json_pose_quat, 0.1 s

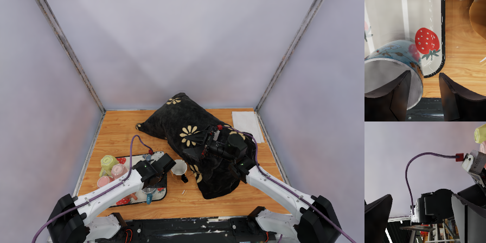R 268 -4 317, 46 89 -2, -18 7 -98, 80. L 181 135 98, 36 2 -93, 1 -100 -2, 40. Camera -66 33 891, 62 -3 -79, -4 -100 1
{"right": {"position": [0.268, -0.004, 0.317], "rotation": [0.694, -0.674, 0.233, -0.100], "gripper": 0.080}, "left": {"position": [0.181, 0.135, 0.098], "rotation": [0.009, -0.983, -0.002, -0.182], "gripper": 0.040}}

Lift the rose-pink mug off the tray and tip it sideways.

{"left": {"position": [0.183, 0.134, 0.142], "rotation": [0.005, -0.984, -0.022, -0.177]}}
